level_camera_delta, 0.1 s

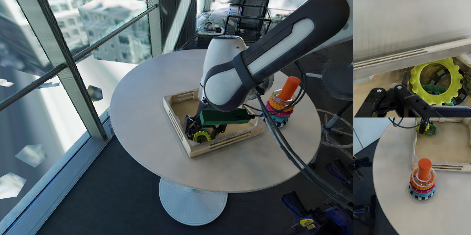R 94 528 398, -9 98 -19, -98 -12 -16, 74. Camera 549, 1 72 69, 100 -1 0

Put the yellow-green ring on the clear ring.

R501503501502498501501
